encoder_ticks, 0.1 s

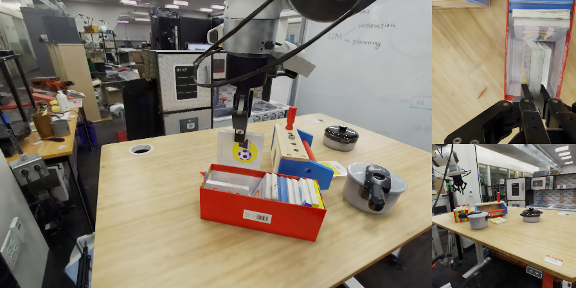R joints 2 29 44 -84 -28 106 0, 575 381 209, 10 -7 -99, -73 67 -12, 13. Camera 249 639 392, 77 -46 -45, -51 -86 2
2073,2374,2544,1097,1732,3252,2053,13

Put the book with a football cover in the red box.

2092,2395,2531,1126,1711,3233,2077,0
